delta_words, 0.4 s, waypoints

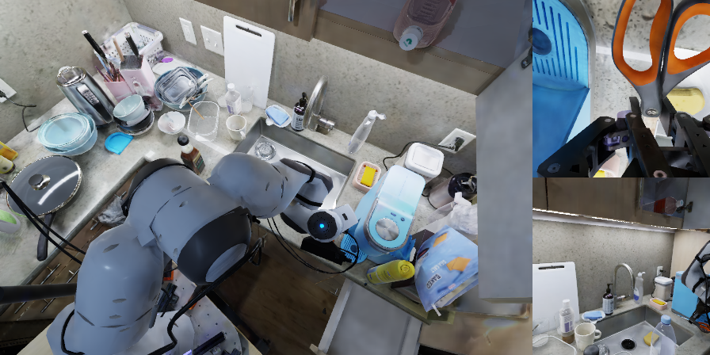R 248 906 267, 32 90 29, -89 18 41, 24. Camera 971, 1 89 45, 100 -1 0

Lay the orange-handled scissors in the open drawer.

R left 10 up 3 near 8 tipnear 1 ccw 1 tipleft 1 close 24
